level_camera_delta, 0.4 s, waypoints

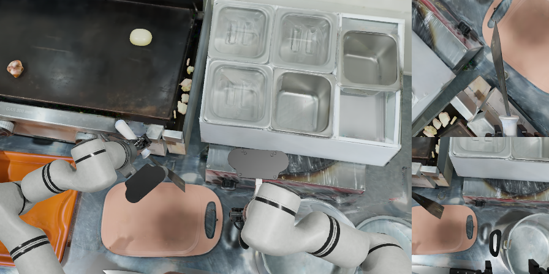R 93 910 243, 1 97 25, 100 0 -5, 54. L -159 1044 447, 12 88 46, -77 37 -52, 26. Camera 1329, 0 91 42, 100 0 0

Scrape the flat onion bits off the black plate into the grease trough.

R500500500500500500501 L499523488495494495474
